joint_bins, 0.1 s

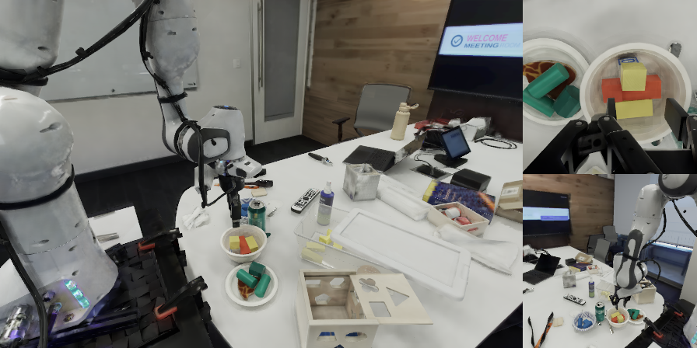R joints 26 24 -9 -150 6 173 28, 395 94 147, -2 -5 -100, 31 95 -5, 50. Camera 133 -493 636, 46 76 -46, 85 -52 0

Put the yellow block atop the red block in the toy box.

128 128 128 128 128 128 128 144
